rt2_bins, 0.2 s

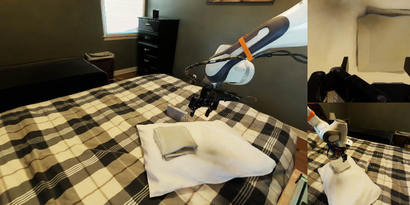R 519 -41 298, 6 17 -98, 36 91 18, 88. Camera 189 552 744, 65 -56 -51, -63 -77 6

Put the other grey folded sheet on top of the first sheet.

0 128 128 128 128 128 128 1
